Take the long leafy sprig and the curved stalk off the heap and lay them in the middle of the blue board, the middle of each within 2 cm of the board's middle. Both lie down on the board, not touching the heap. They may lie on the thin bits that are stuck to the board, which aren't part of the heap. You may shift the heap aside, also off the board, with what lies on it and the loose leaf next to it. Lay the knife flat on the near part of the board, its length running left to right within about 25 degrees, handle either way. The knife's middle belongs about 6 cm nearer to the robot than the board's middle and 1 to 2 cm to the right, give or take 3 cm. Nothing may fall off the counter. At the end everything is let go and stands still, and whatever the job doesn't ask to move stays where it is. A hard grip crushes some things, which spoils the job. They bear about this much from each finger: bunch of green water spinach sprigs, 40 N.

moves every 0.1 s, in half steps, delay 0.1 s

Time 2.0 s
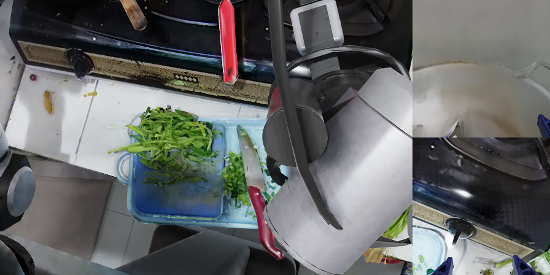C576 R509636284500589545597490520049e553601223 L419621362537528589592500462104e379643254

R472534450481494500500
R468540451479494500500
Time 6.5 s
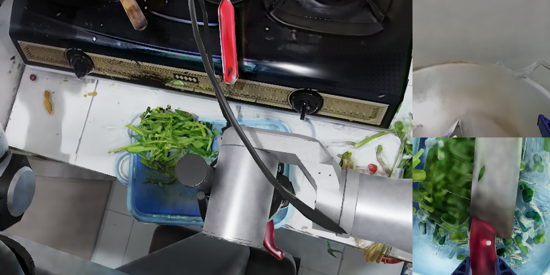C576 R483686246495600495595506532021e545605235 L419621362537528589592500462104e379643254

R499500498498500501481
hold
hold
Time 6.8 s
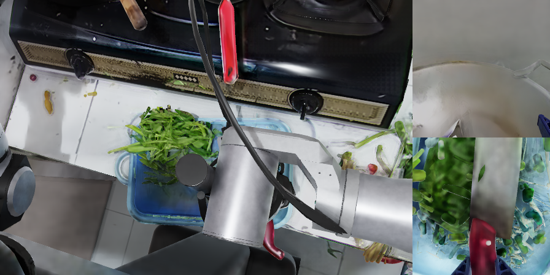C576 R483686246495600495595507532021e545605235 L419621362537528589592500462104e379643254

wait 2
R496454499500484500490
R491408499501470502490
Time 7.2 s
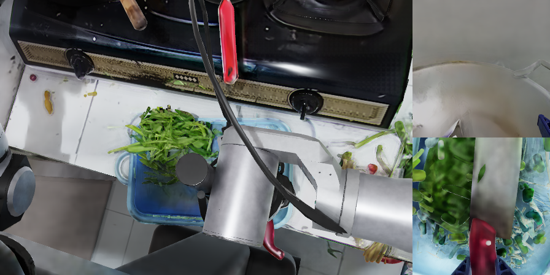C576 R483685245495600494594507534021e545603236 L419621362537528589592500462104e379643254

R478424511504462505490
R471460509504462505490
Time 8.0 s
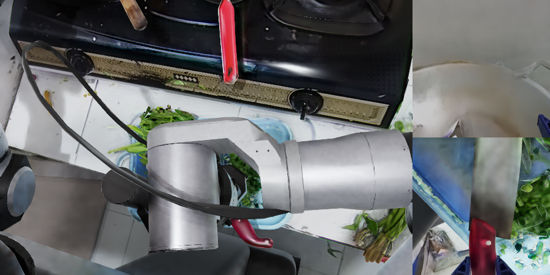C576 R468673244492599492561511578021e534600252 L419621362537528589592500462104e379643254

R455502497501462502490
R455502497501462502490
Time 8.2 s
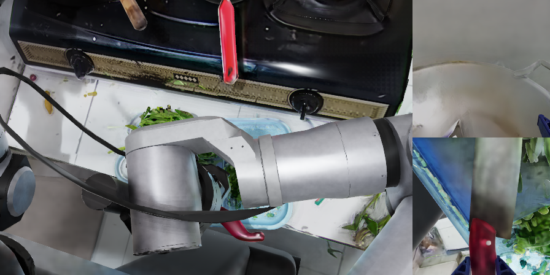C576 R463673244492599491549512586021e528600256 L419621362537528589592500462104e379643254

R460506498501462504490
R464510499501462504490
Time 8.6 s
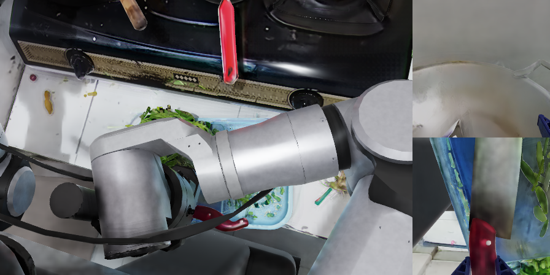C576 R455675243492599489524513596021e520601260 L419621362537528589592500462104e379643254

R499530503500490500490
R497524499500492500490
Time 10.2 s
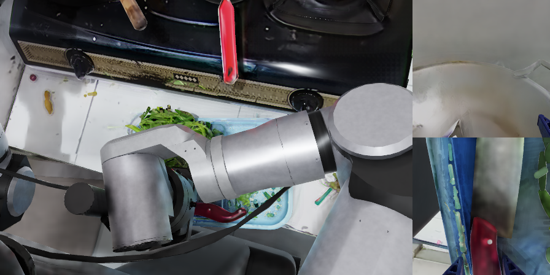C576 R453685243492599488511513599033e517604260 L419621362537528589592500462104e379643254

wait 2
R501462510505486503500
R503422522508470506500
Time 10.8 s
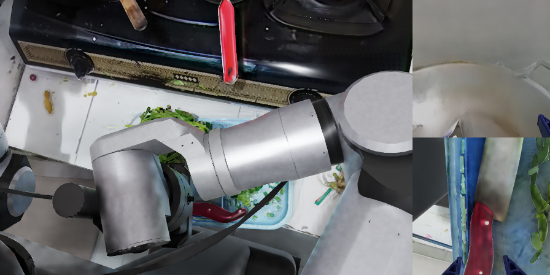C576 R454677246492599490497510599031e519598262 L419621362537528589592500462104e379643254

R509490522511466507493
R510492526511466507500
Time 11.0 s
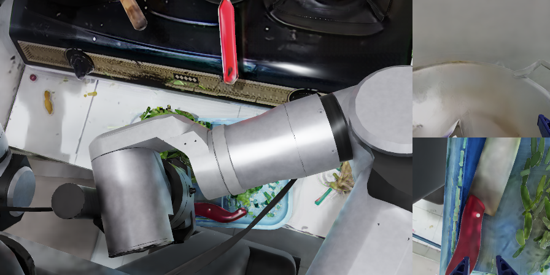C576 R454675248490599493484506598023e520596262 L419621362537528589592500462104e379643254

R512496526508466506500
R513496527510466505500e529492487
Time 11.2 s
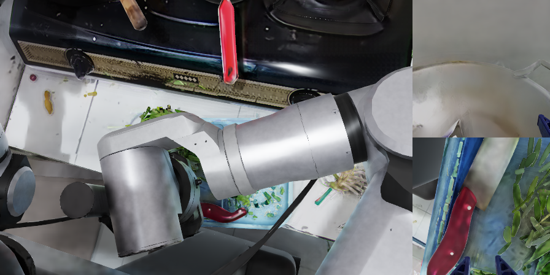C576 R455674251488599495470502596022e523594261 L419621362537528589592500462104e379643254

R515498527510466505500e531492484
R510498526509466508500
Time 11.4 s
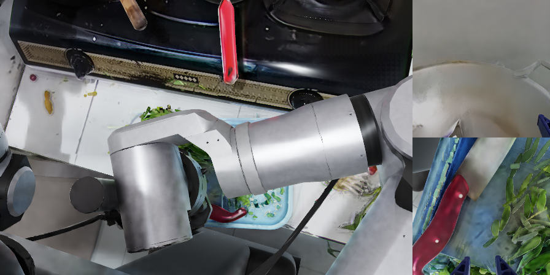C576 R457674254487599497458497591022e526593260 L419621362537528589592500462104e379643254

R511498528509468508500
R515498527508468506500
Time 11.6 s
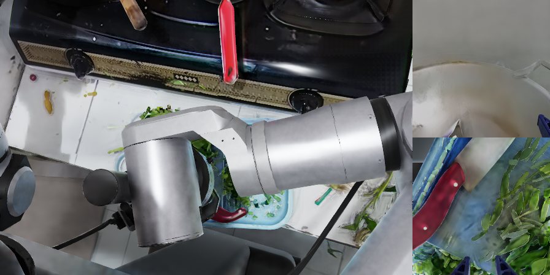C576 R458674257484599498447493584022e529591258 L419621362537528589592500462104e379643254

R513498527510466505500
R513498529511466507500
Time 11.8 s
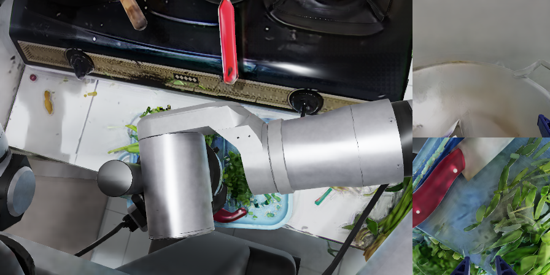C576 R459674260482598499436489576022e533589256 L419621362537528589592500462104e379643254

R513498527509468508500
R515498529508468506500
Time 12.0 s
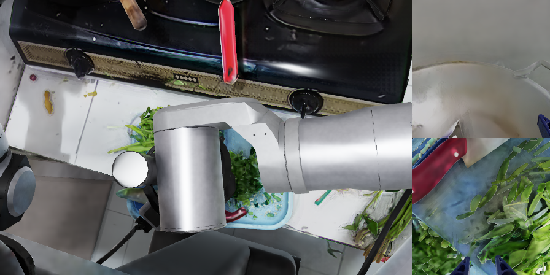C576 R460673263479598500427484567022e536587254 L419621362537528589592500462104e379643254

R511498524508470506500
R511498522508476504500
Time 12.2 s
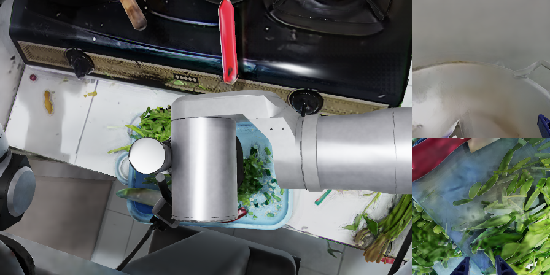C576 R462673266477597501420481556022e538586252 L419621362537528589592500462104e379643254

R509498516505480503500
R505498509503490501500e496456508
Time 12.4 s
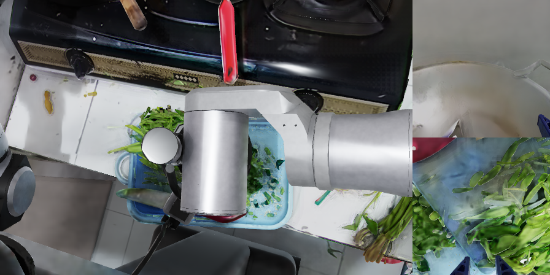C576 R463673268475597501415478549022e540584251 L419621362537528589592500462104e379643254

R507498510503492501500
R505498509503486503500
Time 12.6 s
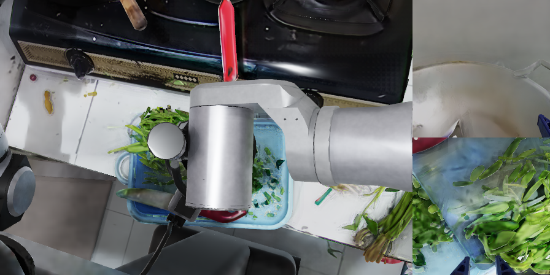C576 R463673269474597501414477545022e539577252 L419621362537528589592500462104e379643254

R514498517506484500500
R515500514506484498500
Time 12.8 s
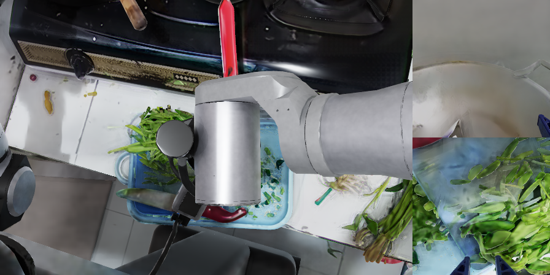C576 R463673270472596501412474540022e535567255 L419621362537528589592500462104e379643254

R512500511504488499500
R508500506
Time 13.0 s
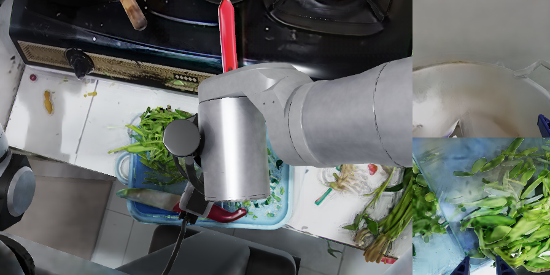C576 R464673271472596502410474535022e530558257 L419621362537528589592500462104e379643254

hold
hold
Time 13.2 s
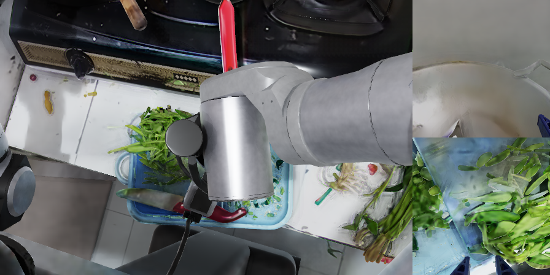C576 R465673272473596502410474534022e529557257 L419621362537528589592500462104e379643254

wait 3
R494516500
R490528501
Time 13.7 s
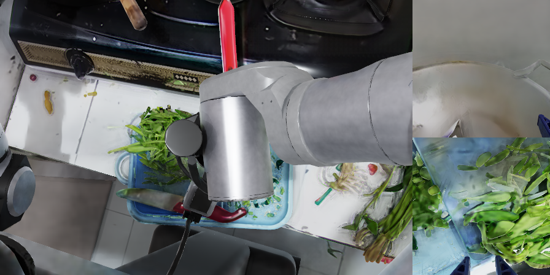C576 R464673272473596502410474534022e529557257 L419621362537528589592500462104e379643254

R492530500e509546508
R494524502e513546502
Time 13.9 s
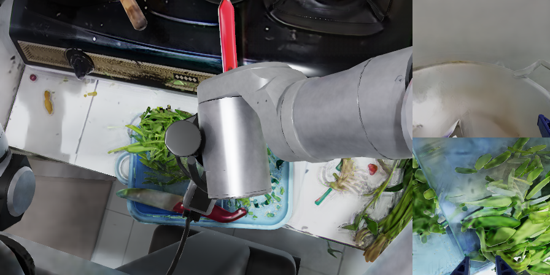C576 R463677272473596501409474533022e528560258 L419621362537528589592500462104e379643254

R492518502
R492516502
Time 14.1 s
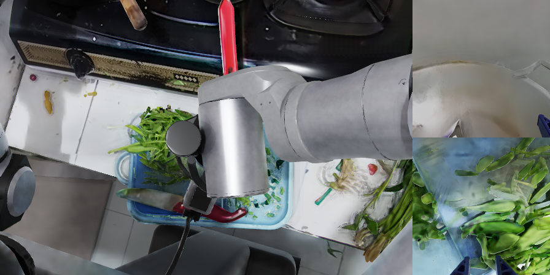C576 R463679272473596501409474534022e529564259 L419621362537528589592500462104e379643254

R494514502
R494514502e506526500
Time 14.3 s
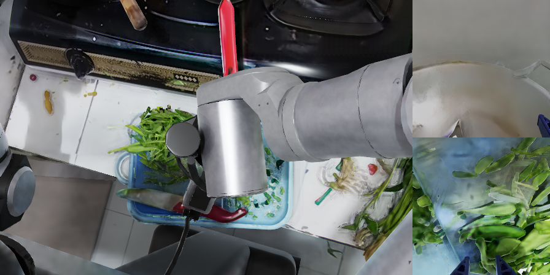C576 R462680272473596501409474533022e529566259 L419621362537528589592500462104e379643254

R494514502e506528500
R494510502
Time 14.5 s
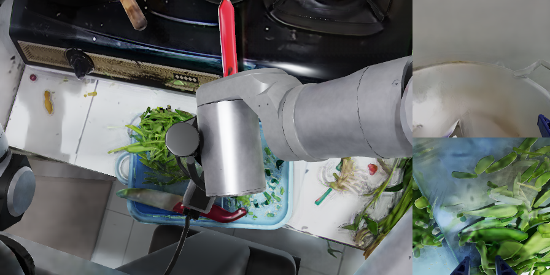C576 R462682272473596501409474534022e529568259 L419621362537528589592500462104e379643254

R497506503502500499478
R498502501502500499478
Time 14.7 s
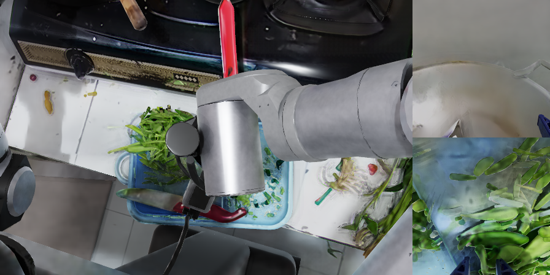C576 R462683272473596502409474534016e529570259 L419621362537528589592500462104e379643254

R497500499500500500492
R497500499498500501492
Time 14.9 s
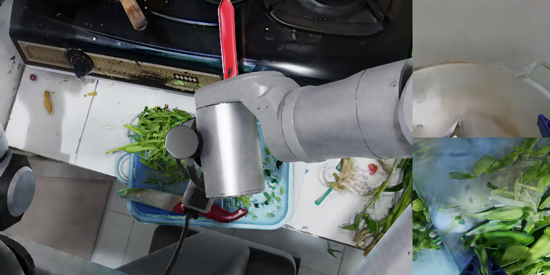C576 R462683272473596502409474533010e529570260 L419621362537528589592500462104e379643254

R498500501498500501492
hold
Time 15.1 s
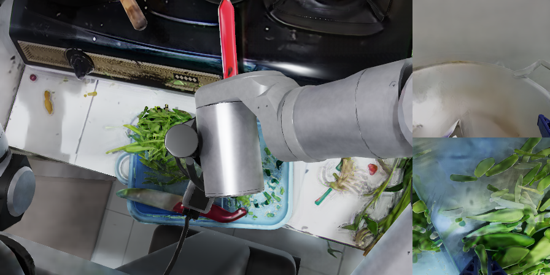C576 R461683272473596501409474533010e529570260 L419621362537528589592500462104e379643254

hold
hold
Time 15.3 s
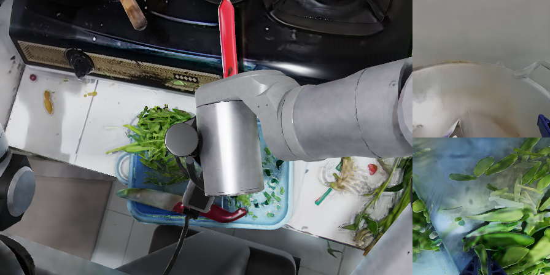C576 R461683272473596501409474533010e529570260 L419621362537528589592500462104e379643254

hold
R502480499499516498492
R504462499496532495492
R496466495496534495492
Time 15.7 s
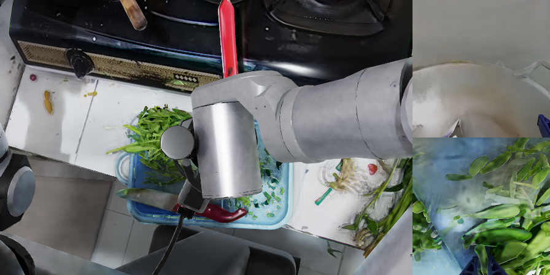C576 R462681272475597502412476542010e529569259 L419621362537528589592500462104e379643254

R489480493496534495492e504524501
R481492487494534495492e498542507
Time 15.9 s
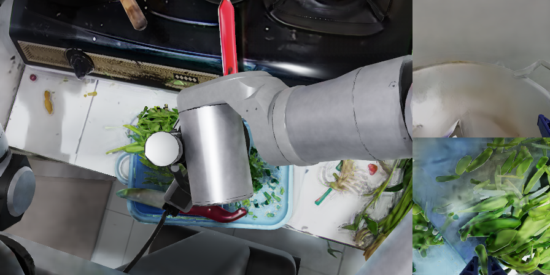C576 R462677272477597505418478554010e529569260 L419621362537528589592500462104e379643254

R474498483495536497492
R473502481495534497492
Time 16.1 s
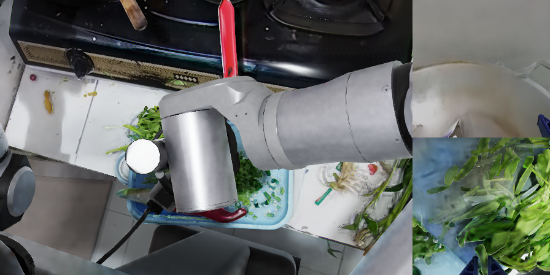C576 R460677271480598506427481565010e528573260 L419621362537528589592500462104e379643254

R475502480494532495492
R476502484494534495492
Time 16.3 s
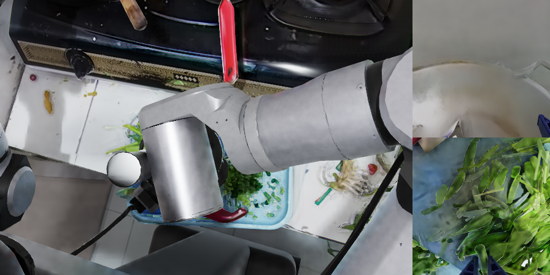C576 R457677269482598507436483575010e525575263 L419621362537528589592500462104e379643254

R476502484494534495492e469536514
R478504482494534495492e468538512
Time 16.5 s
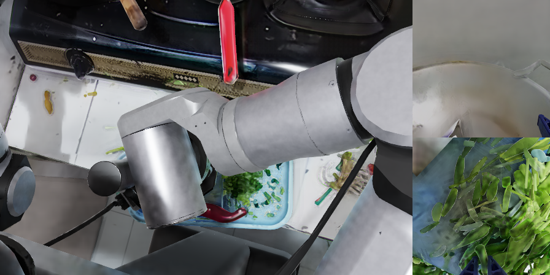C576 R455677268485599507446486583010e521578265 L419621362537528589592500462104e379643254

R475502480494536495492
R476502484494536495492
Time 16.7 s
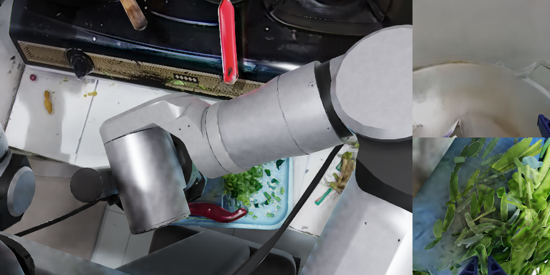C576 R452677266487599507457488590010e517581266 L419621362537528589592500462104e379643254

R476502484494536495492
R478504484494536495492
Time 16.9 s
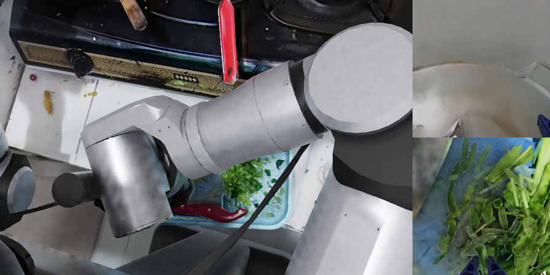C576 R450677264490599507470490595010e513583267 L419621362537528589592500462104e379643254

R476502484494534495492
R478502484494534495492
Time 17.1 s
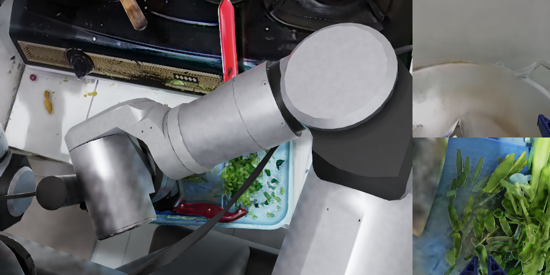C576 R447678262493600506483493598010e508585268 L419621362537528589592500462104e379643254

R476504484494536495492
R481512487494536495492e470534499
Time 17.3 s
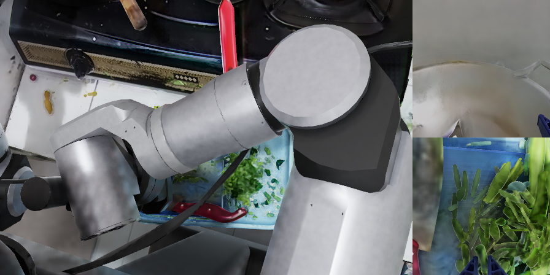C576 R445678261495600505496495600010e504587269 L419621362537528589592500462104e379643254

R484516490494534495492e476538497
R491512492495520497492
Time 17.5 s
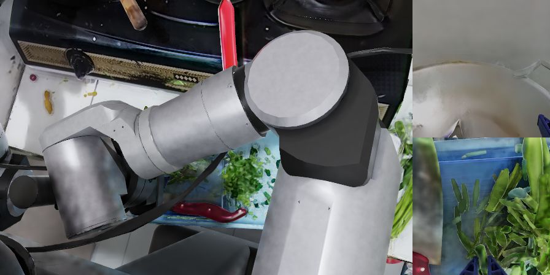C576 R443679260497600504509496600010e501590269 L419621362537528589592500462104e379643254

R497512497497512499492
R501516497497514499492
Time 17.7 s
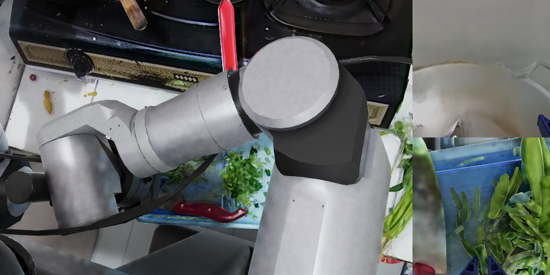C576 R442680259498600503515497599010e500592269 L419621362537528589592500462104e379643254

R503518497497512497492
R504518499497510497492
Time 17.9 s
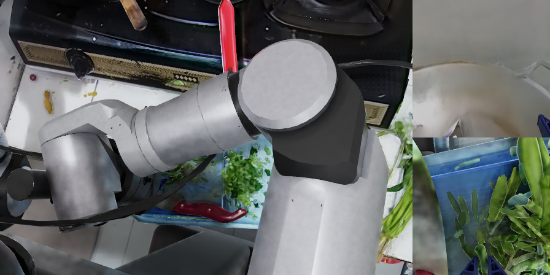C576 R442682259499600502520498598010e500593269 L419621362537528589592500462104e379643254

R501516497497510499492
R503516497497512499492
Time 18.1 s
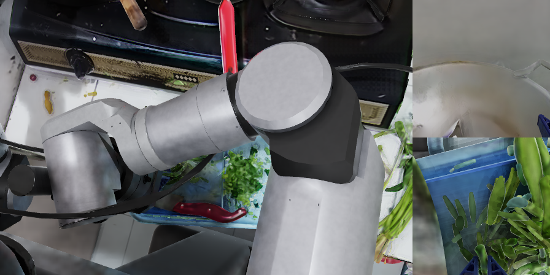C576 R442683259499600502524499597010e499594268 L419621362537528589592500462104e379643254

R501514497499508498492
R501508497
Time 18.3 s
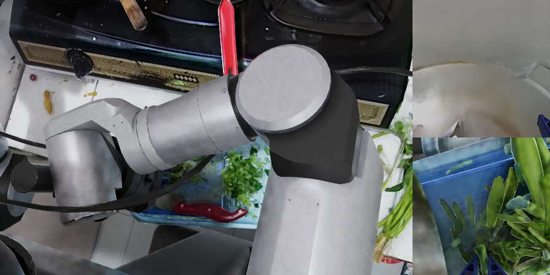C576 R442684259500600501527499596010e499595268 L419621362537528589592500462104e379643254

R503504497
R504502499
